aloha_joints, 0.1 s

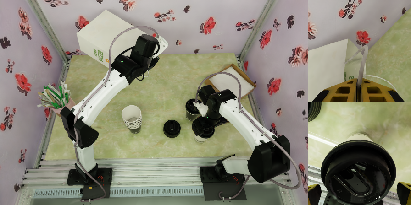R joints 21 74 59 -76 0 -4, 184 -236 132, -2 0 -100, 41 -91 0, 86. L joints -41 107 118 -42 -27 26, 445 24 366, 87 -15 -47, -44 -68 -59, 3. Camera -168 8 965, 51 0 -86, -2 -100 0
[-0.720, 1.863, 2.053, -0.728, -0.466, 0.462, 0.03, 0.359, 1.298, 1.030, -1.323, 0.000, -0.067, 0.92]

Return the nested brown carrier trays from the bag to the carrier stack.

[-0.720, 1.863, 2.053, -0.728, -0.466, 0.462, 0.00, 0.349, 1.315, 1.179, -1.400, -0.082, -0.034, 0.93]
